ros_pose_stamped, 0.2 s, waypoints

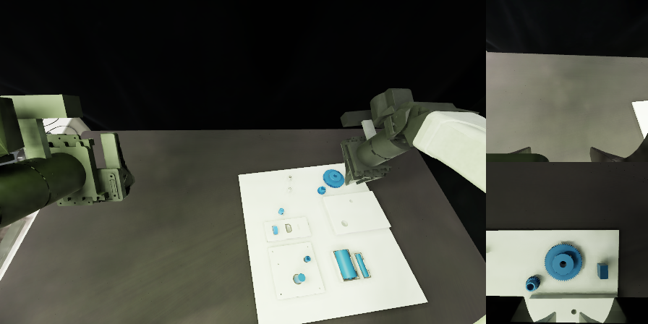R 388 -293 85, 27 1 -96, 7 -100 1, 27. L 333 245 234, 74 -1 -67, -1 -100 0, 72. Camera 142 13 564, 56 -3 -83, -5 -100 0
right_pose: {position: {x: 0.3877, y: -0.2928, z: 0.0847}, orientation: {x: -0.990, y: -0.033, z: -0.139, w: 0.000}}
right_gripper: {position: 0.0270}
left_pose: {position: {x: 0.3334, y: 0.2453, z: 0.2342}, orientation: {x: 0.914, y: -0.007, z: 0.407, w: 0.002}}
left_gripper: {position: 0.0722}

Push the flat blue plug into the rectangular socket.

right_pose: {position: {x: 0.4131, y: -0.3374, z: 0.0927}, orientation: {x: -0.985, y: -0.059, z: -0.161, w: 0.005}}
right_gripper: {position: 0.0289}
left_pose: {position: {x: 0.3334, y: 0.2454, z: 0.2342}, orientation: {x: 0.914, y: -0.007, z: 0.407, w: 0.002}}
